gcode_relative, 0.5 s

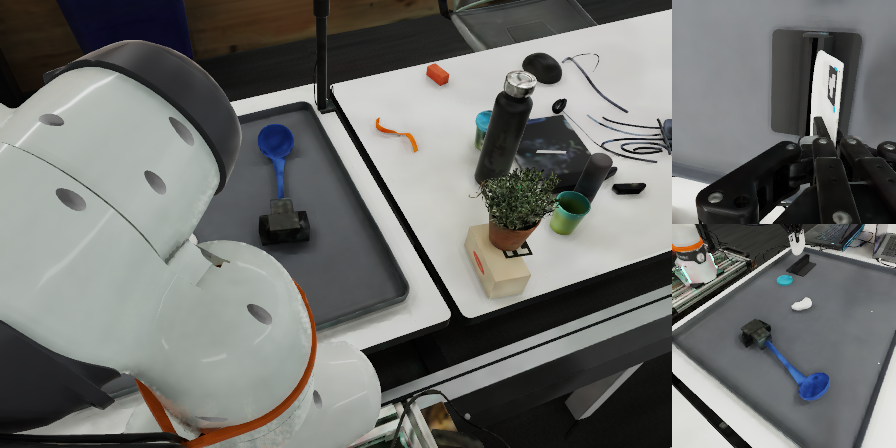R 342 305 128, 27 2 -96, -96 -4 -27, 3. Camera -207 -11 869, 60 -22 -77, -34 -94 0

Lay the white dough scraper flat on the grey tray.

G91 G1 X40.8 Y1.4 Z-4.0 A-0.3 B-0.9 C1.3 S0.0
